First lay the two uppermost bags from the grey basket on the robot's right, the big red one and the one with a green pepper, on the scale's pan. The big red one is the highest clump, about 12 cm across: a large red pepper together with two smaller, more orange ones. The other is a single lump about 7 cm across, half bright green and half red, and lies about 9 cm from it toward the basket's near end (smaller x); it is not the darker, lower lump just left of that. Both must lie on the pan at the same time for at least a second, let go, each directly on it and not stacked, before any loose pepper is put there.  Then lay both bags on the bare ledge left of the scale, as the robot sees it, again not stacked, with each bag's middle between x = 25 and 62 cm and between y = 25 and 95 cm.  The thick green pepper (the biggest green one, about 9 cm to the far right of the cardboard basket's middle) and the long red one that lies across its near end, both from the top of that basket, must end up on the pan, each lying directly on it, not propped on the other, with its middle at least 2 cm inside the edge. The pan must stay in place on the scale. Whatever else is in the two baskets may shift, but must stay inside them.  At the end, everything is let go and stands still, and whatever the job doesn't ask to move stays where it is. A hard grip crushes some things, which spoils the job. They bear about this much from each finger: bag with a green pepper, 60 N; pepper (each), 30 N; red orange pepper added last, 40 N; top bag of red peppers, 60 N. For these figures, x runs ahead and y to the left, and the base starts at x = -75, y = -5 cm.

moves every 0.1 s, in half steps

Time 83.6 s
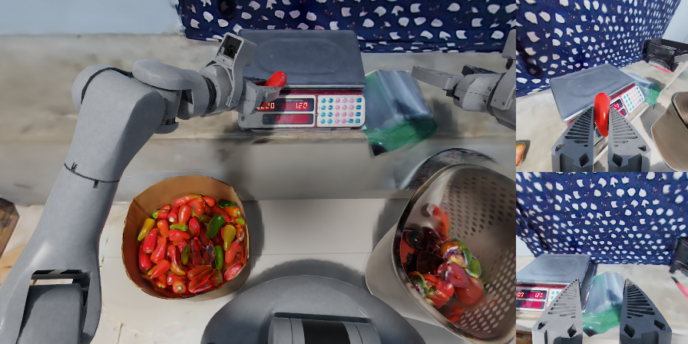C562 R595608369493553584600503507101e634599234 L505624370548561563581496442032e427586248 E500536

L535464562502494500500
L538474566498494502500
L533478562498494504500
L533486562498490506500
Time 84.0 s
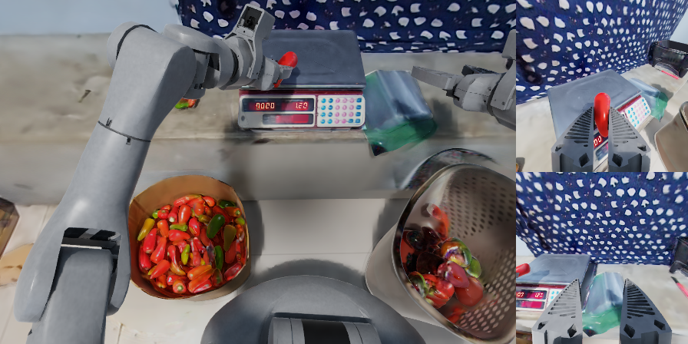C562 R595608369493553584600503507101e634599234 L513620384543563565584497447032e438578259 E500536

L534502566494486508500
L537506558494488508500e575436548
L533506550496490506500e564438537
L522500545498492504500
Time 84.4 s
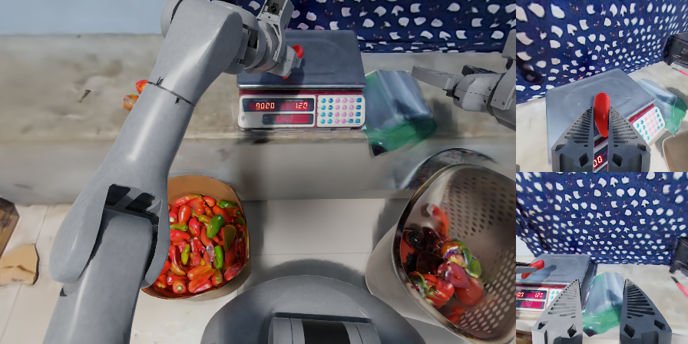C562 R595608369493553584600503507101e634599234 L518624394534568565589499454032e451569267 E500536

L520506535498494504500
L516506529500496504500
L513506523500496502500
L509506516
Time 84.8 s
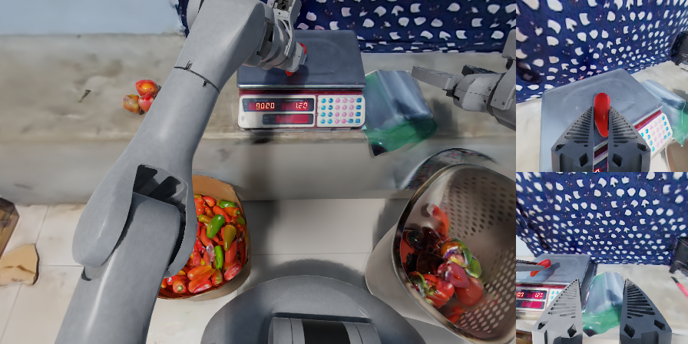C562 R595608369493553584600503507101e634599234 L521626398531570564590499457032e459564270 E500536

L504508508
L500510506
L500512506
L500512506
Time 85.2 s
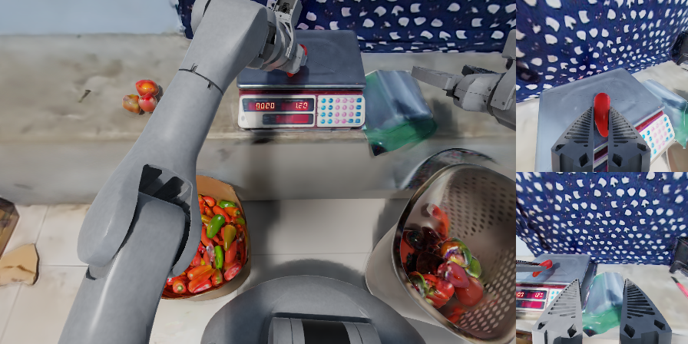C562 R595608369493553584600503507101e634599234 L521628399531570565590499457032e460564270 E500536

L500512504
L500514504
L500510504e506494502
L498504504e504490502
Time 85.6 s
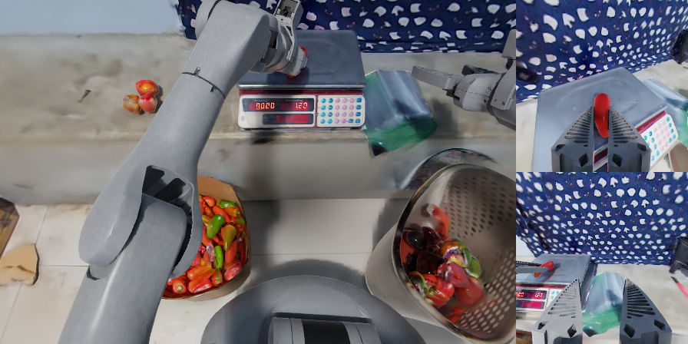C562 R595608369493553584600503507101e634599234 L522630399531569565590500457033e461564270 E500536

hold
hold
hold
hold
L498502500500500502525
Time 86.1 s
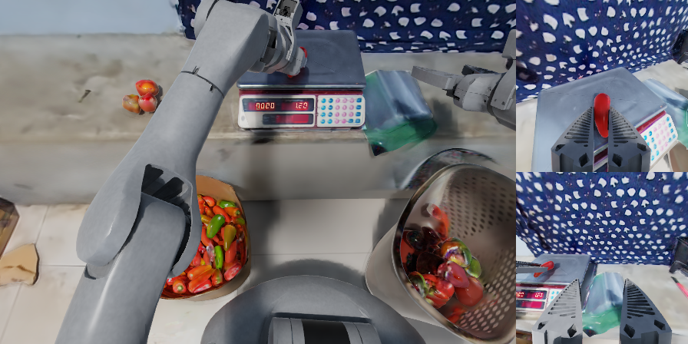C562 R595608369493553584600503507101e634599234 L522630399531569565590500457038e461563270 E500536

L498502500500500502525
L500500500500500500514
hold
hold
